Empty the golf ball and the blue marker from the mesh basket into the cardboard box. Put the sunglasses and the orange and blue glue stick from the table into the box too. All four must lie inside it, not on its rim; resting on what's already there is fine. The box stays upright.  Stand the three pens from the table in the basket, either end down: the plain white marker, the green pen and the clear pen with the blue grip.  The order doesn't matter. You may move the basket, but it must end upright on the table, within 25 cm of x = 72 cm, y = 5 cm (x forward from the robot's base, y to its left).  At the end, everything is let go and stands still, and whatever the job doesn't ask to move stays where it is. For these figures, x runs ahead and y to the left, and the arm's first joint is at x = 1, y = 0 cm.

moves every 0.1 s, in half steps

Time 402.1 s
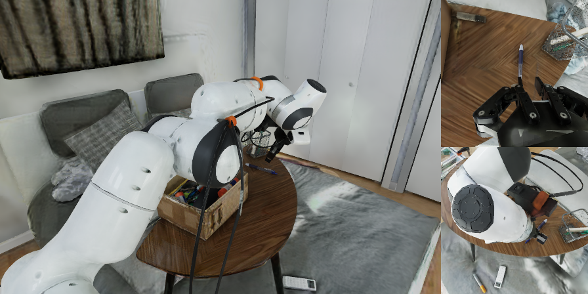C527 R543633476467588536553486584032e484561363

R508510493491512508500
R508506496494510505500
R507504498492508504500
R507506498492508504500
R507506498492506504500
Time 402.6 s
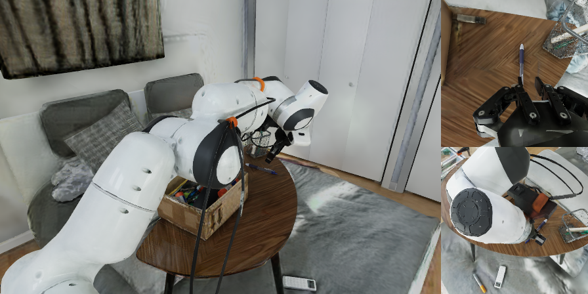C527 R543634476466587535555488582032e485561363

R508506499494506501500
R507506500
R503506502
hold
hold
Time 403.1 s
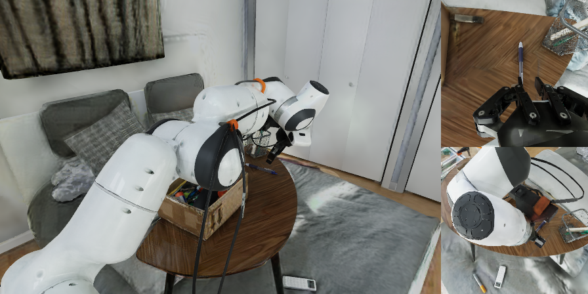C527 R544634476467588535558490581032e485563364

hold
hold
R501500496
R501500496
R501500496
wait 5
R498514496
R496530495
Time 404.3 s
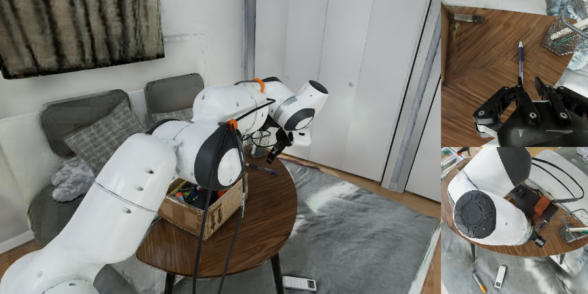C527 R544635476467588534557490581032e485563364

R495544494
R498548496
R500546500
R500540503504500498500
R501534506
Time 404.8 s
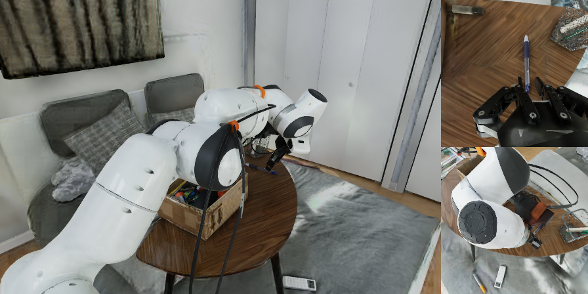C527 R543642474466588532558492581032e485563364

R500526507
R500524510506500499500
R499524512506500499500
R500526513507500498500
R500524513507500498500
